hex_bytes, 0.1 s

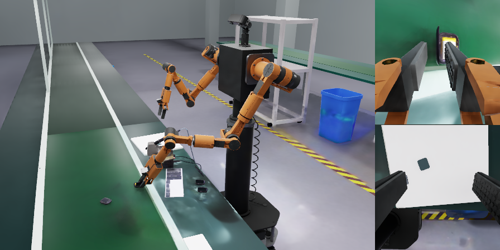R -177 726 2147, -23 97 -11, -33 2 94, 72. L -235 881 1544, -48 81 33, -31 -51 80, 21. Camera 912, 0 34 94, 100 0 0

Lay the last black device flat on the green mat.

80080080080080080000A7FD7D67FE80F7F87F0D07
